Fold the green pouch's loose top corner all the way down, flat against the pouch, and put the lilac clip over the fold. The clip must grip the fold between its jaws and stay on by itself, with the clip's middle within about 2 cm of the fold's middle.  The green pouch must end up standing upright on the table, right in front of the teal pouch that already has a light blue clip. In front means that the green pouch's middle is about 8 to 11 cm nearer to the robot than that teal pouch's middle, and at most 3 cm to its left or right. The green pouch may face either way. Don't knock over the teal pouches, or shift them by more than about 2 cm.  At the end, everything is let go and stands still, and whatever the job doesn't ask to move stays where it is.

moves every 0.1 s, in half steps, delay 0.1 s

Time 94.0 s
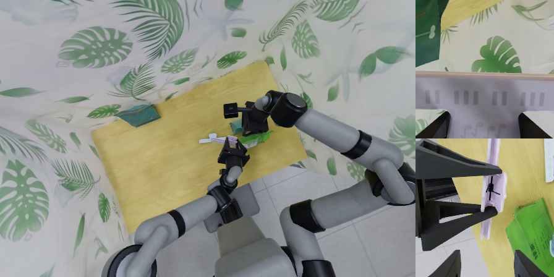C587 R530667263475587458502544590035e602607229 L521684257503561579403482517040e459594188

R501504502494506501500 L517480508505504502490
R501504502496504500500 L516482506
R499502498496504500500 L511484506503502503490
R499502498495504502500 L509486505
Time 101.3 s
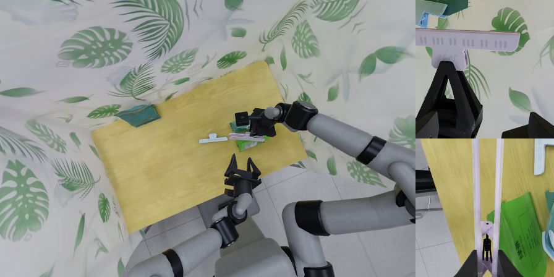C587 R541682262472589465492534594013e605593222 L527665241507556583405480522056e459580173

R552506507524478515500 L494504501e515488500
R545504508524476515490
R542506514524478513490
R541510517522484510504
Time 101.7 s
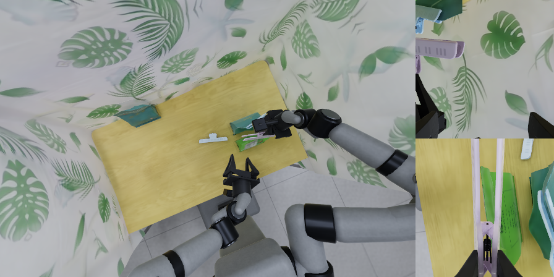C587 R553685263468591473475519595012e615595214 L525666241505557582405478521056e460579172

R540514515518490505500
R522506510510494502500
R515504509508496503500
R517510508509494505500 Le514488498
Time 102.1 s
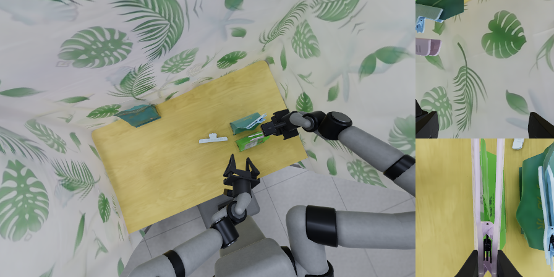C587 R559687265467592479467510594012e615591211 L526666241505557582405479521056e460579172

R523514507508496503500 Le516488497
R516510506506496504500
R513508505505498502500
R512508503505498502500
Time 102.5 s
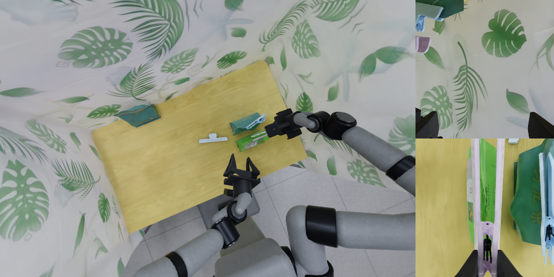C587 R562689266466592482463505593012e615591211 L526666241506556582405479521056e462577172

R510508502
R510508502503498503500
R510506502
R509506500503500503500 Le514490498
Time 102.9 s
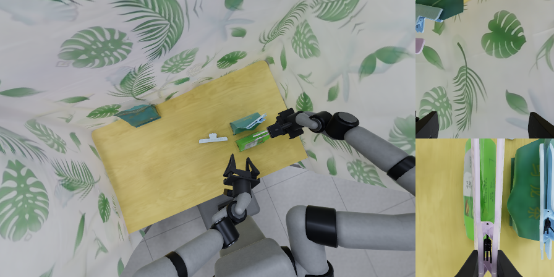C587 R564690267465592483461502592012e614591211 L525666241505557582405479521056e462577172

R503504503 Le513490499
hold
hold
hold
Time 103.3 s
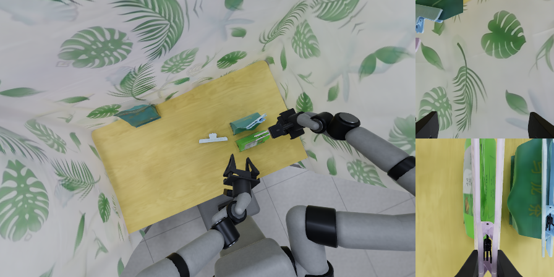C587 R565691267465592484461501592012e614590210 L525666241505557582405479521056e463576172

hold
hold
hold
hold
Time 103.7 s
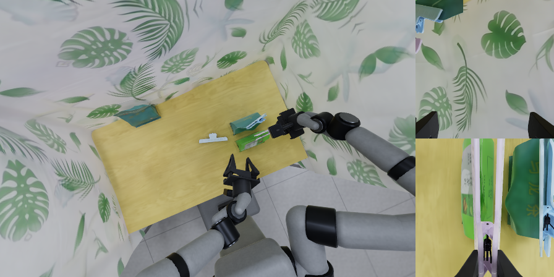C587 R565691267464592485461500592012e614590210 L525666241505557582405479521056e463576172

hold
R500506496
R499510494
R498514490
R496510491
R496510491
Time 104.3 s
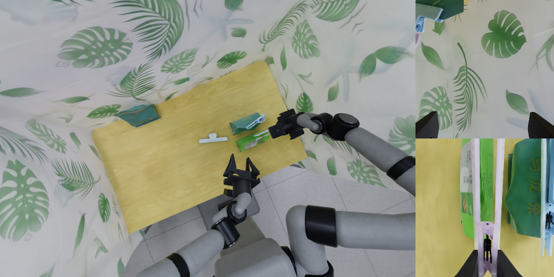C587 R565692267464592486462500592012e614591211 L526666241505557582405479521056e463576172

R493512490
R492516488
R493512490
R490510492
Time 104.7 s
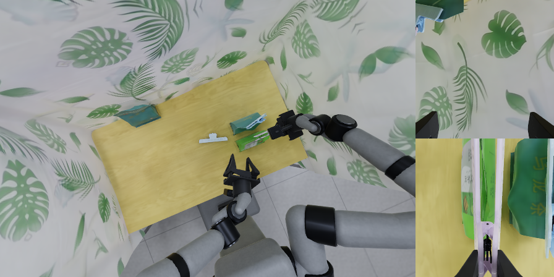C587 R566694266465592486462500593012e615592211 L526666241505557582405479521056e463576172

R489512494
R488516492
R489510496
R488508497
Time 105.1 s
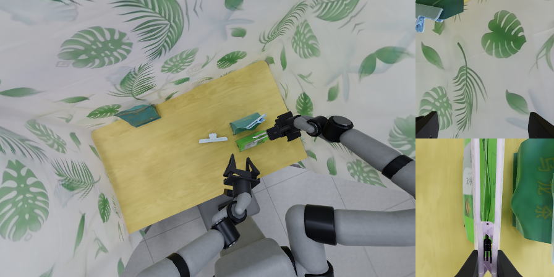C587 R565697265465592485463501593012e615593212 L526666241505557582405479521056e463576172

R488508497
R487512495
R489510494
R489504496
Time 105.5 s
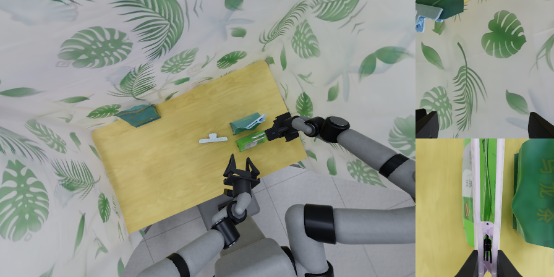C587 R564699265465592485463501593012e615595213 L526666241505557582405479521056e463576172

R492498497
R493496499
R493498499
R493498499
R494498501
hold
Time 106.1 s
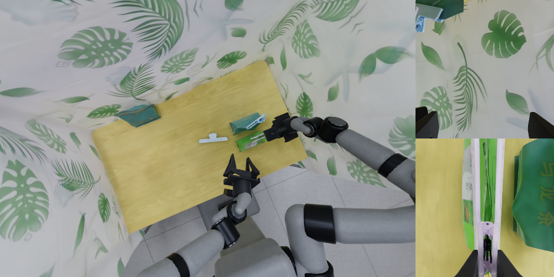C587 R563699265465592485462500593012e616595213 L526666241505557582405479521056e463576172

hold
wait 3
R498504496
R497506497
R497510497
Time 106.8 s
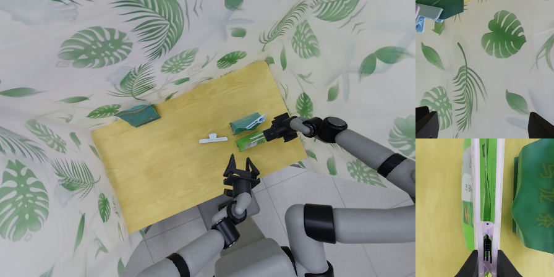C587 R563700264464592485462501592012e616596213 L526666241505557582405479521056e463576172

R496510502
R498506501
hold
hold
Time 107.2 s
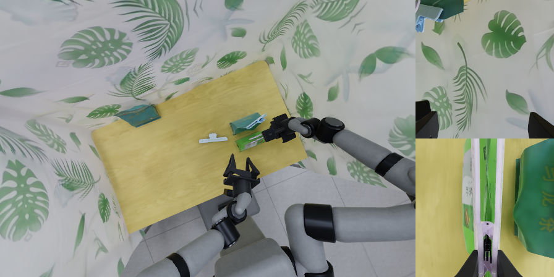C587 R562701264464592484462501592012e616597214 L525666241505557582405479521056e463576172

hold
R501500502502500499514
hold
R500500500500500500496
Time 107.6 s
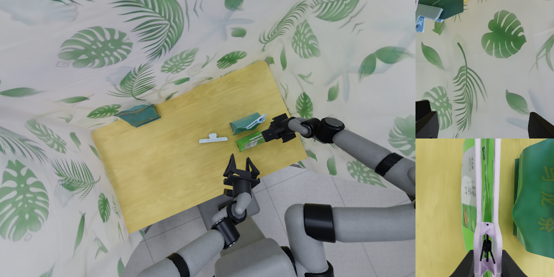C587 R562701264464592485462500592017e616597214 L525666241505557582405479521056e463576172

R501500502500502500491
R501500502500502500494
hold
hold
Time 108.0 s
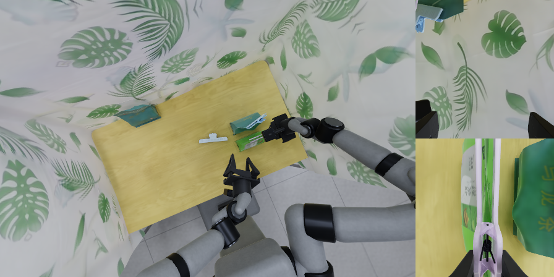C587 R562701264465592485462500593017e616597214 L525666241505557582405479521056e463576172

hold
R500500500500500500521
R500500500500500500521
R500500500500500500513
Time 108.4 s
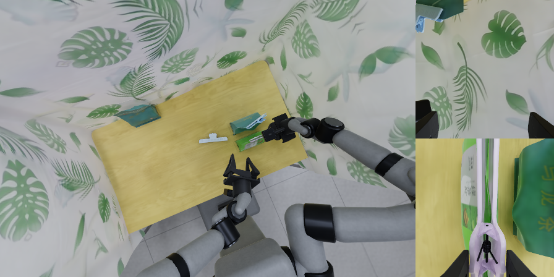C587 R562701264465592485462500593030e616597214 L525666241505557582405479521056e463576172

hold
hold
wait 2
R511472504
R522444510
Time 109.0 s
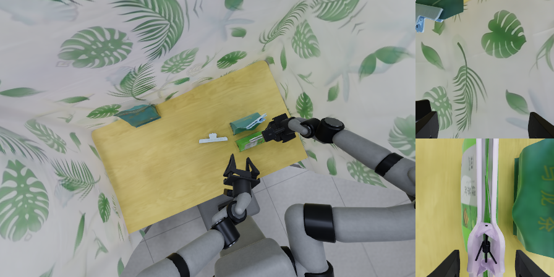C587 R562701264465592485462500593037e616597214 L525666241505557582405479521056e463576172

R530426513
R534424517
R525456506
R514484502
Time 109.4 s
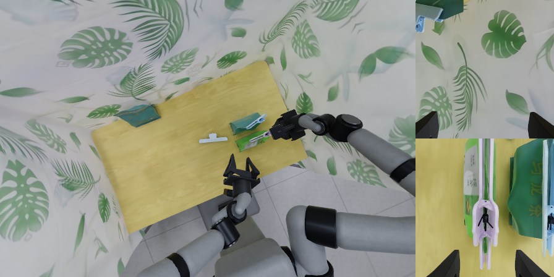C587 R566688266463592486462499593037e613588209 L525666241505557582405479521056e463576172

R505500496
R504502494
R504502494
R503502497
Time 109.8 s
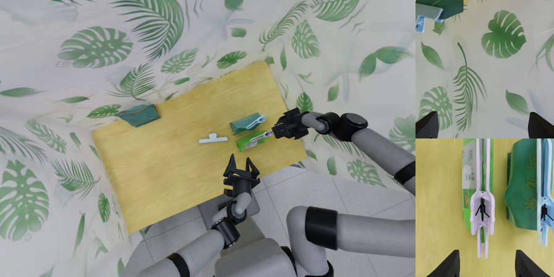C587 R567687267464592486462499593037e612586208 L525666241505557582405479521056e463576172

hold
hold
hold
hold
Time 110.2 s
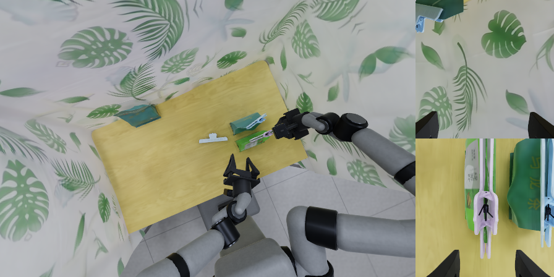C587 R567687266464592485462500593037e613586208 L525666241505557582405479521056e463576172

hold
hold
hold
hold
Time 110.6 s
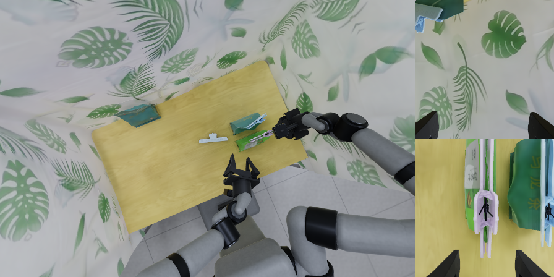C587 R567687266464592485462500593037e613586208 L525666241505557582405479521056e463576172

hold
hold
hold
hold
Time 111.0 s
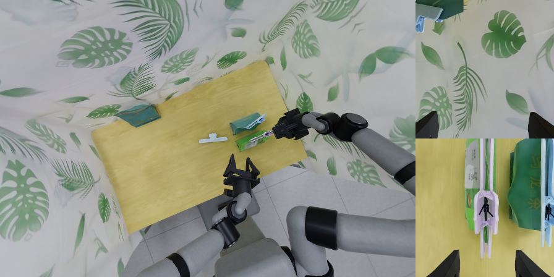C587 R567687266464592485462500593037e613586208 L525666241505557582405479521056e463576172

hold
hold
hold
hold
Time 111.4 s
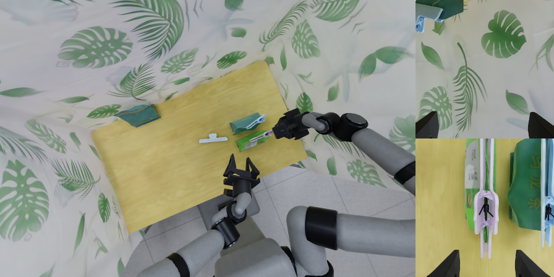C587 R567687266464592485462500593037e613586208 L525666241505557582405479521056e463576172

done
